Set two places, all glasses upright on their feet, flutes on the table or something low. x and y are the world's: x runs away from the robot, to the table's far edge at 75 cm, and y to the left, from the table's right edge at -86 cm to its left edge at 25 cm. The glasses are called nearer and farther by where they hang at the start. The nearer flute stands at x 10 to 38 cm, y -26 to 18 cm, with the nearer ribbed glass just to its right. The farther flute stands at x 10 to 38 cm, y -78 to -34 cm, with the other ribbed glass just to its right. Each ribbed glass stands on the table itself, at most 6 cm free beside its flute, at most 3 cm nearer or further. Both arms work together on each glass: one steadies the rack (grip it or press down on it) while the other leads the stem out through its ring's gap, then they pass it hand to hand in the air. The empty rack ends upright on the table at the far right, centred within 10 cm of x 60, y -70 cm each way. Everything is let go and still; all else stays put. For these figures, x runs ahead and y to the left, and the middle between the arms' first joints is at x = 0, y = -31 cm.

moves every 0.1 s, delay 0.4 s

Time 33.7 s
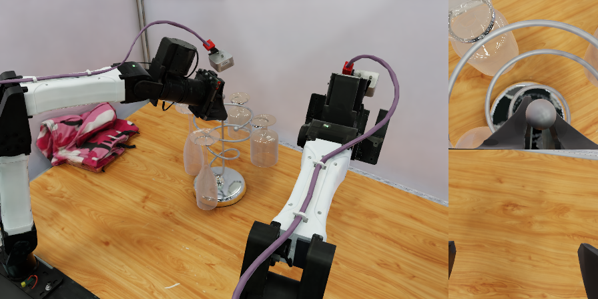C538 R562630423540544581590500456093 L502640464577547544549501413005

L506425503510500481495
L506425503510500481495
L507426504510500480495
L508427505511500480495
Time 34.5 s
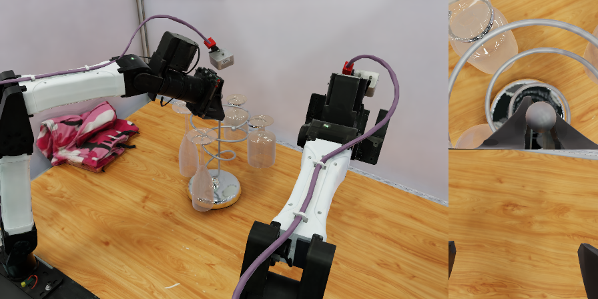C538 R562630423540544581590500456093 L500639463575551542549500413005

L509440482511495481495
R500499500501499500500 L509447471510495482495
R500498500502498501500 L509453465508495483495
R502495496505496502500 L507461464507495484495
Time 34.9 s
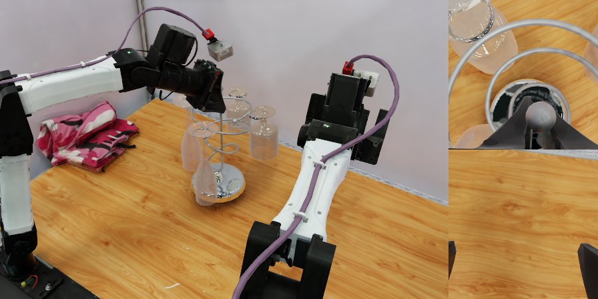C538 R562630423540544581590500456093 L502632462577546543549500413005

R506492492508494504500 L506470468505495486495
R512486482512493504500 L505478478505495488495
R514475474517492504500 L505482488505494489495
R511464470523490502500 L504486499505493490495
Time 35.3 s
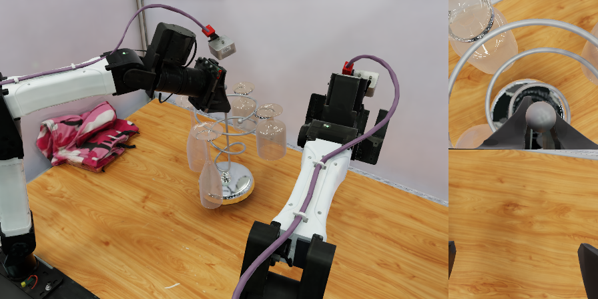C538 R562630423538544581591501458093 L504625448580541543548500412005

R507460472526489500500 L502487505506493490495
R497464480526486498500 L501490510506493490495
R489469487526483497500 L502493512506493490495
R479476495524481496500 L504495512505493490495
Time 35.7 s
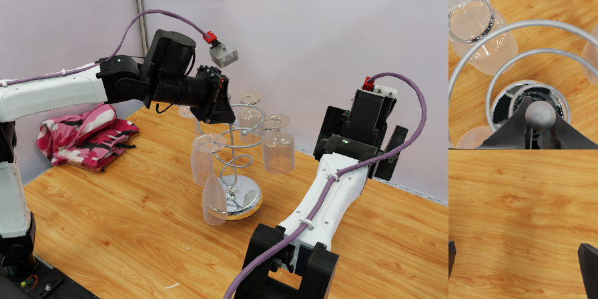C538 R569633415533542585591510460093 L506625437582541540544498410005

R473480499523479495500 L506494512505494489495
R466481503521478493500 L508491512506494487495
R462481503521477492500 L509490512506495486495
R459482501520476490500 L509489512506495486495
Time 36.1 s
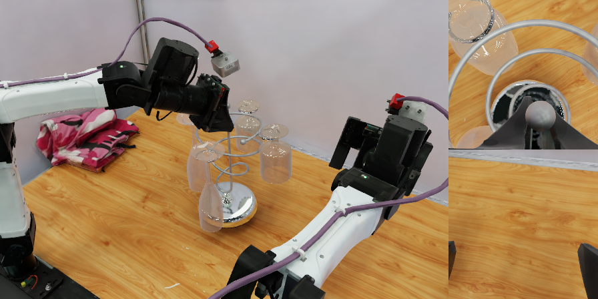C538 R570630408523524594594519472093 L505630437579545541546500411005

R457483499519476489500 L507488512506495486495
R456484497518476488500 L506488512506495487495
R456485496518476488500 L505489511506495488495
R456488495517477488500 L504488511505495489495
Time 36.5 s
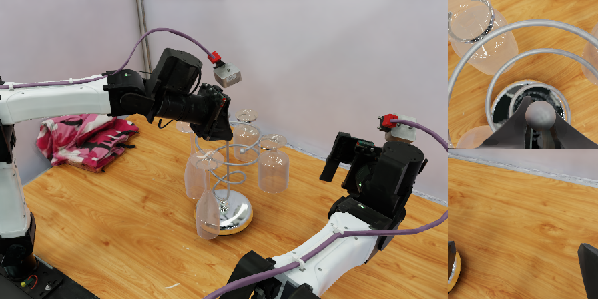C538 R561632409505510599598521493093 L505636437578547541546500411005

R456490496515478489500 L503487511505495490495
R465490498512483491500 L504484511505495490495
R471494499509486493500 L503487511505495491495
R476499500506488495500 L503489510505495491495
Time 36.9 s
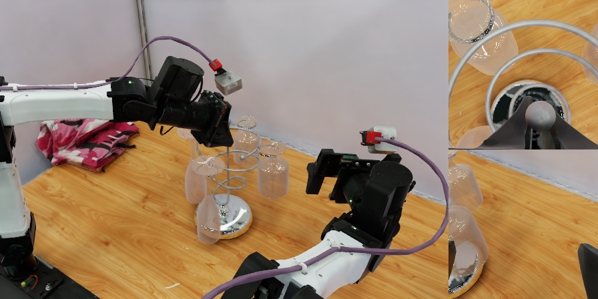C538 R552633408485497599598513515093 L505639437578548540546500411005

R478504500504490496500 L503490510505495492495
R481506501502491498500 L502493510504495493495
R484506501502493499500 L502495510504495493495
R487506501501494500500 L502496510504495494495
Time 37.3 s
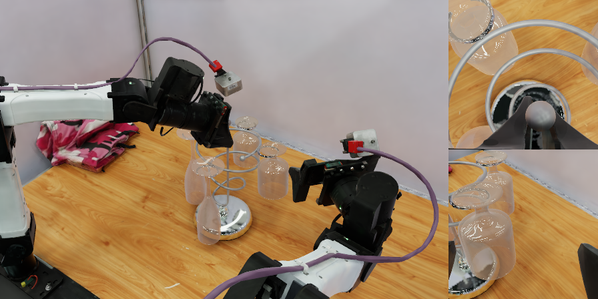C538 R543632408470490595595504531093 L505639437578548540546500411005

R490506501500496500500 L501499510504495495495
R492505501499497501500 L501502510503495496495
R494503501 L500504509503495497495
R494503501 L500506509503495497495
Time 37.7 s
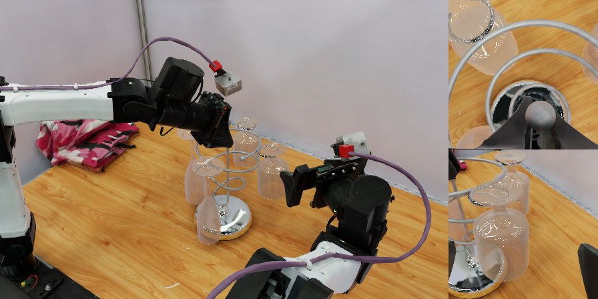C538 R539634408463489592593501537093 L505639437578548540546500411005

R495503501 L500506509503495497495
R495503501 L500507509503495497495
R496503501 L500507509503495497495
R496503501 L500507509503495497495
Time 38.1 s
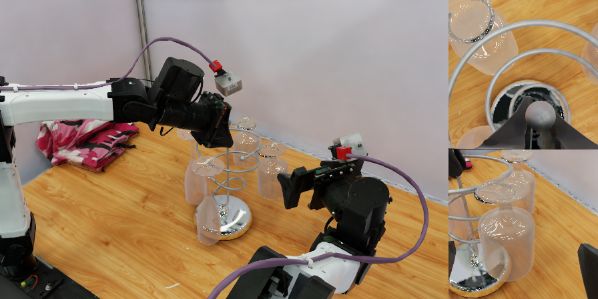C538 R538634408461489591592501539093 L505639437578548540546500411005

R496503500 L500507509503495497495
R498502500 L500507509503495497495
L500507509503496498495
L501506509502496499495
L502506507502497500495
L502506506
L502506504
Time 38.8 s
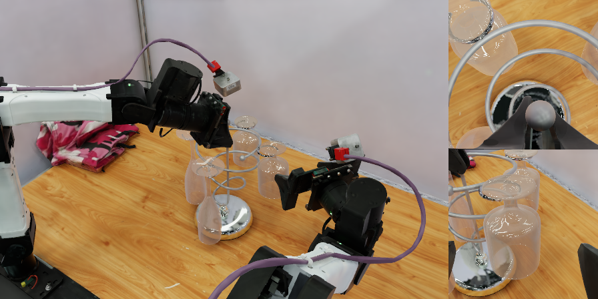C538 R537635408461489591592502540093 L505639437578546542548500412005

L502506503
L502505502
L502505501
L502505500
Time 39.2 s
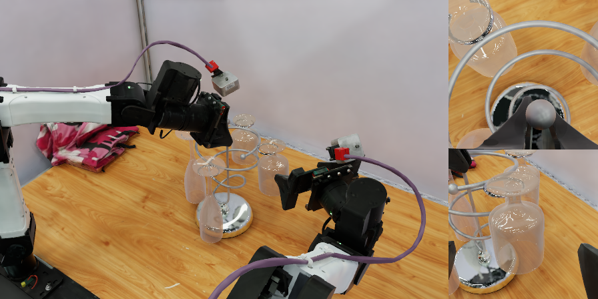C538 R537635408460489591592502540093 L505639438578544545550500413005

L502505500
L502505500
L502505500
L502505500
L502505500
L502505501
L502505500
L502504500
L501504499
L500503499
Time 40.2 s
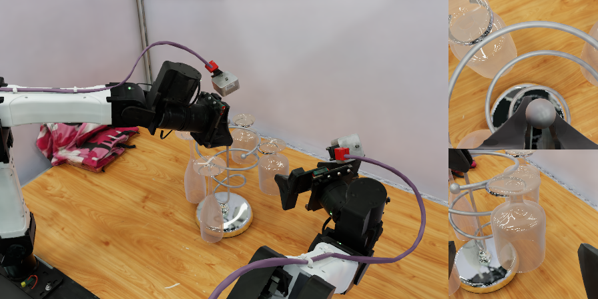C538 R537635408460489591592502540093 L505639438578544545550500413005

L500503499
L499504499
L499503499
L499503499
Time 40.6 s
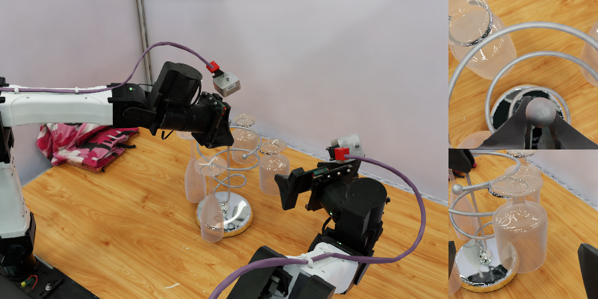C538 R537635408460489591592502540093 L506639439578543545550501413005

L499503499
L499503500
L499503499
L499503499
R499505503500499498500 L499503499
R498510507500498496500 L499503499
R495521514497495495500 L499503499
R492529520496493494500 L499503499
R489532526494491494500 L499503500
R487532530493491494500 L499503500
R485528533493490494500 L499503499
R484526535492490493500 L499503499
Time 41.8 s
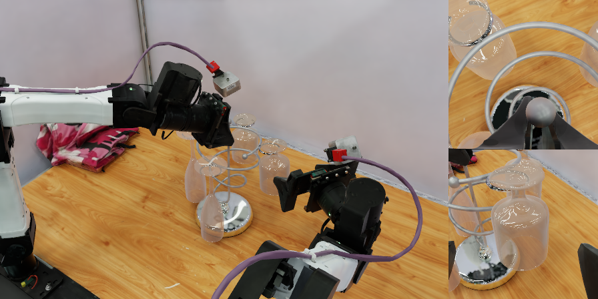C538 R536641411458492590590503543093 L506639439578543545550501413005

R484519534493490494500 L499503499
R484514533494491494500 L499503500
R487507526496493495500 L499503499
R490502520498495496500 L499503499
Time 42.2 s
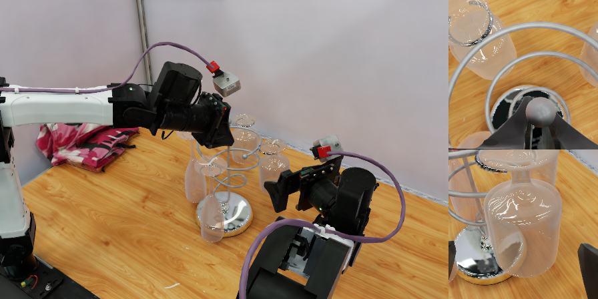C538 R531650422448501586586504552093 L506639439578543545550501413005

R495500512499497497500 L500502499
R498499507 L499502499
R500499504 L499502499
R500499503 L499502499
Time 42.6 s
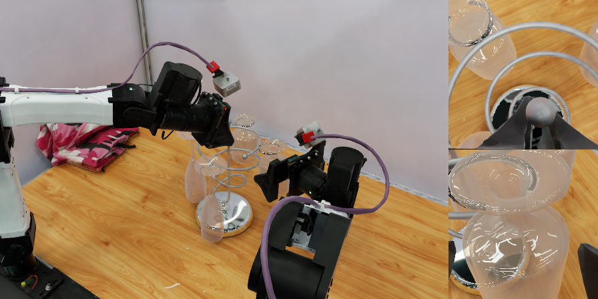C538 R526653431441507580581503559093 L506639439578543545550501413005

R500499503 L499502499
R500499503 L499502499
R500499503 L499502499
R500499502 L499502500
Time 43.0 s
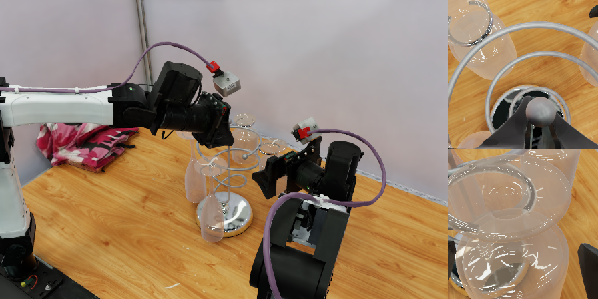C538 R526653432440507580580503560093 L506639439578543545550501413005

L499502500
L499502499
L500502499
L500502499
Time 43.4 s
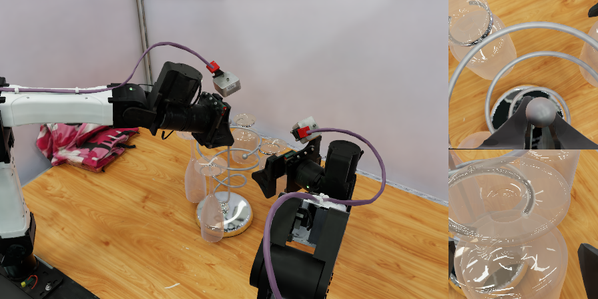C538 R526653433440508580580502560093 L506639439578543545550501413005

L499502500
L499502500
L499502499
R500499500500500500460 L500502499
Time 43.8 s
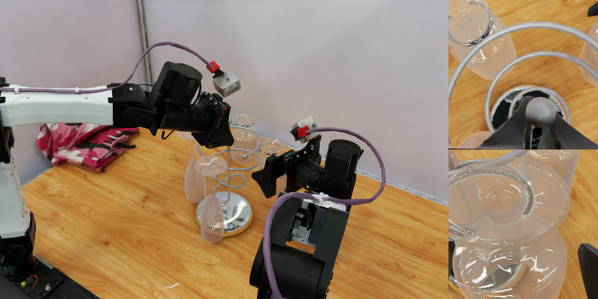C538 R526653433440508580580502560093 L506639439578543545550501413005

R500499500500500500460 L500502499
R500499500500500500470 L499502500
R501499500501501500486 L499502500
R501499500501501500486 L499502499
R501499500501500500486 L500502499
R500498499 L499502499
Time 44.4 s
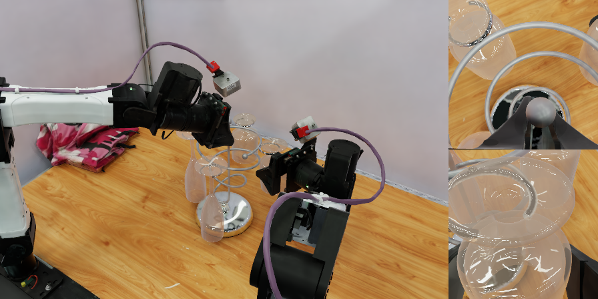C538 R526653433440508580580502560067 L506639439578543545550501413005

R500497499500500500490
R499495497 L499502499
R499492496 L499502499
R499490495
R499488493 L499502500
R502487491
R505487490
R509487488502499500490
R512487488503498499490
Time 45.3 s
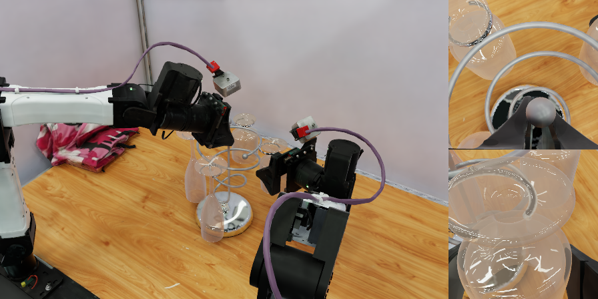C538 R526653432440509580580502560067 L506639439578543545550501413005

R518487485503498499490
R523487483503499499490
R535486486502504500490
R543485490501508501490
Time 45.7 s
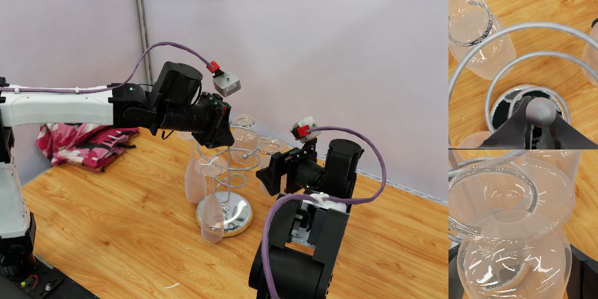C538 R526653431439509579579504561067 L506640439578543545550501413005

R551483501498517507490
R556479512496525513490
R554473525493531521490
R551469535492534527490
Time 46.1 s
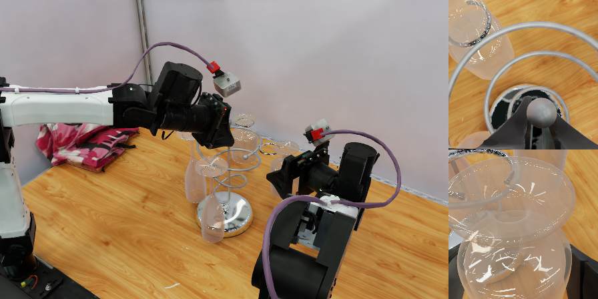C538 R535652428442509581582505557067 L506640438578543545549501413005

R536457540493532532490 L499501500500500500514
R523447541495529536490 L498501500500500501508
R502441537497523540490 L494500498500500502522
R487439534498517544490 L491497497501500503513
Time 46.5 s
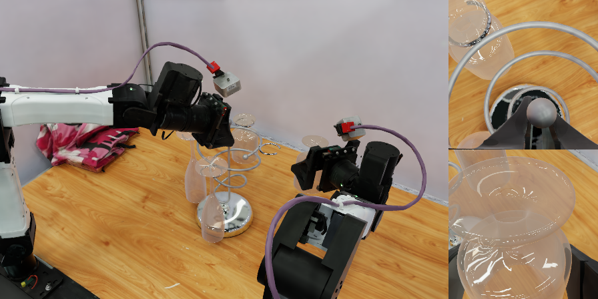C538 R550648433463509592591520535067 L506640438578543545549501413005

R478443527498512547490 L486486493501501502511
R475445523498509549490 L482473489501502500500
R469451518498506549490 L485447487501508487507
R463454516498503549490 L490423485501514475507
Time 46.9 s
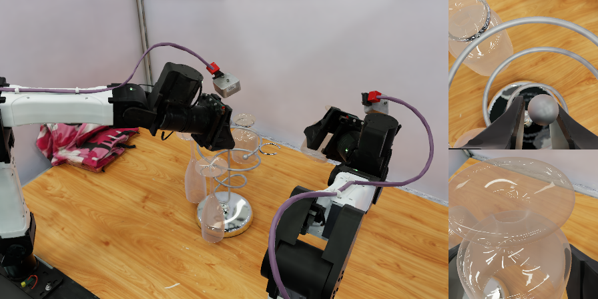C538 R553633445484505599586550511067 L505641438577546544550500413027

R454459515497500547490 L486410493505518463522
R448460515497498545490 L481409503509520456517
R442463514496497540490 L473426514516516457529
R439466512496496537490 L471434518522513459517
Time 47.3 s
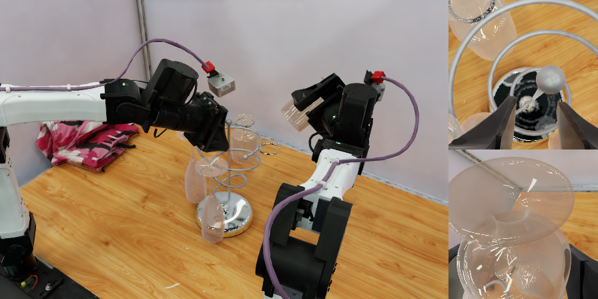C538 R543621452488503599557582504067 L500634435579544541548496412033

R442470509496496530490 L475446514525510465529
R446472507498496525490 L477453510526508470517
R460475504500497518490 L482464506523506478522
R471476502501498513490 L485474503520505484511
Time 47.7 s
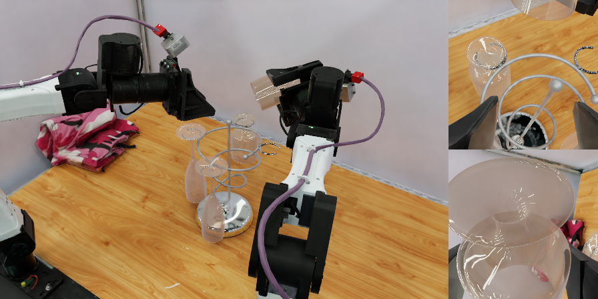C538 R524614457483505598521598499067 L490614442593509536536486408066

R485478500503499508490 L490483500516503490508
R494478500505500505490 L494490498512502494500
R498479499506501503490 L496494496510502497500
R499480499506501502490 L497495496508502498500
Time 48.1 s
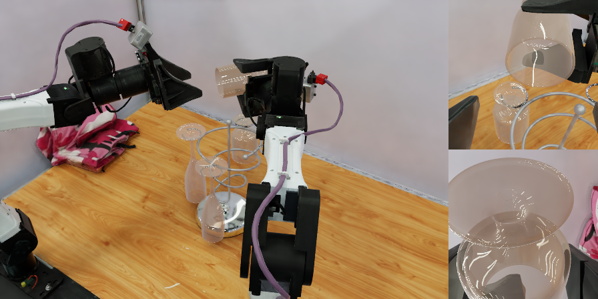C538 R507611459476507597502600493067 L484606448593483533531491406092

R499480499506500501490 L497497497508501499500
R499480498506500501490 L497499497507501499500
R499480498506500501490 L497499497507501499500
R499480498506500501490 L498499497507501499500
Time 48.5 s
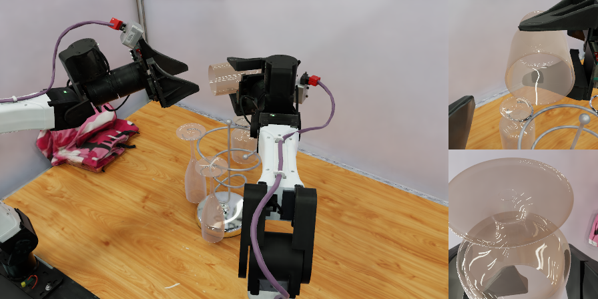C538 R506611460476508597499600492067 L483604448593478531530494405092

R499480498506500501490 L498499497506500500500
R499482498506500500490 L499497498504500500500
R499486498505500500490 L499497498
R499491499504500500490
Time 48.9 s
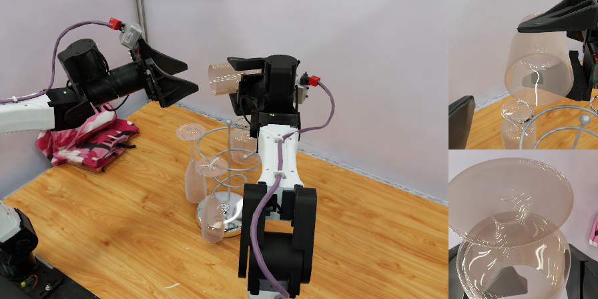C538 R506610460476508597498600492067 L483605448593477529529496404092

R500494499
R500496499 L501502500
R500498499 L501502500
L501502501
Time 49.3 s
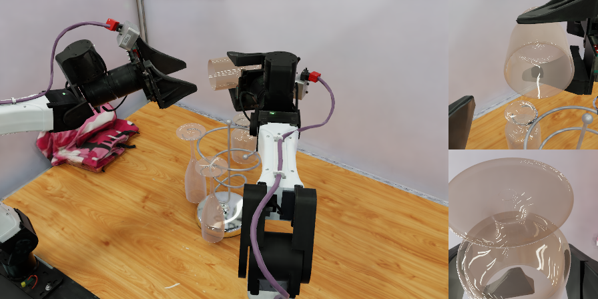C538 R505607460476504597498600496067 L482603448593475529529500404092

L501502500
L500502501
L500502501
L500502501
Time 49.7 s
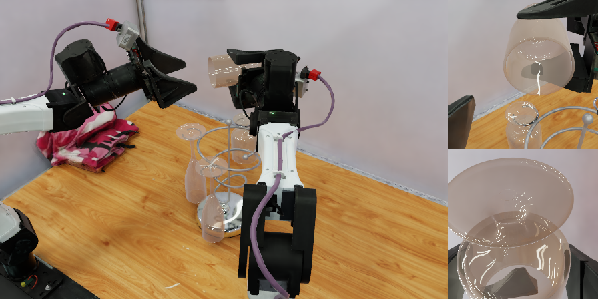C538 R505606460476502597498600497067 L482603448593475529529500404092

L501502500
L506501502
L510501504500499500500
L521501508
L530500511
L538495512500500499500
L539488512
L535484511503499497500
L532484509503498497500
L523485507503498497500
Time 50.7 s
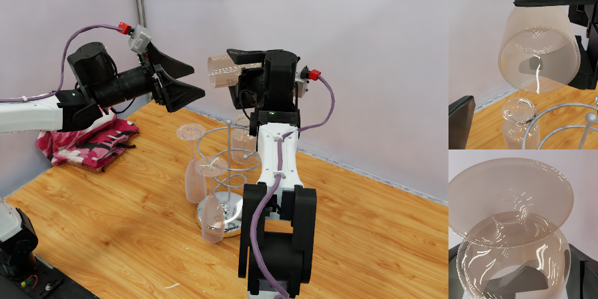C538 R505606460476502597498600497067 L490609450594480528528498404092

L516486506503498497500
L509487505503498497500
L506487504503498497500
L505487503503498497500
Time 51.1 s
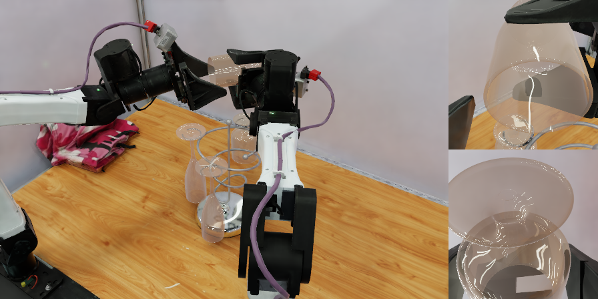C538 R505606460476502597498600497067 L500608452594481527527498404092

L504487503503498497500
L504487503503498497500
L503489502502499497500
L502493501
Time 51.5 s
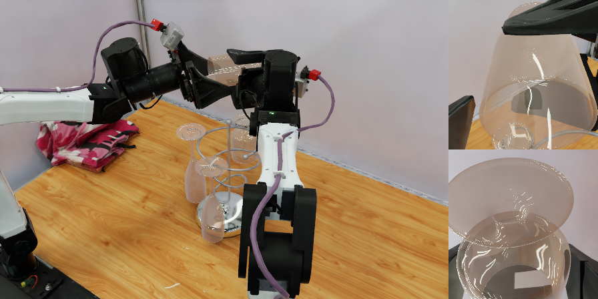C538 R505606460476502597498600497067 L501608452594481527527498404092

L501496500
hold
hold
hold
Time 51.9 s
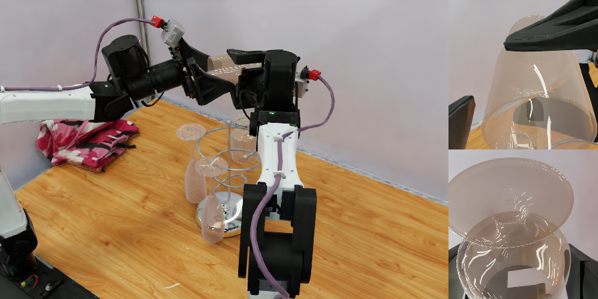C538 R505606460476502597498600497067 L502605453594478527528500404092

hold
hold
hold
L500500500500500500460
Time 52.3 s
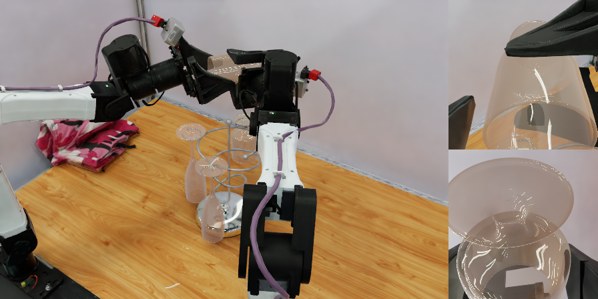C538 R505606460476502597498600497067 L502605453593477528528500404092

L500501500500500500460
L500501500500500500470
L500501501500500500484
L500501501500500500484
L500501501500500500484
R500501499500500500527
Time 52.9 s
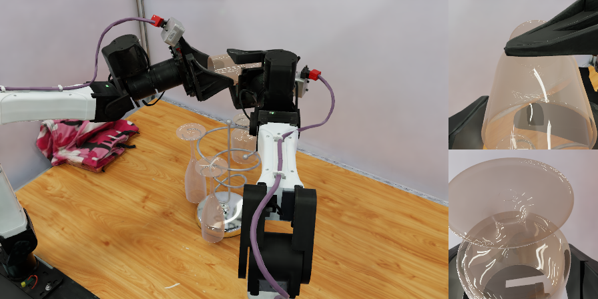C538 R505606460476502597498600497067 L502605453593477527528500404068

R500501499500500500527
R501500492500499500524
R502504488 L498497499
R507510477497500498500 L496496501
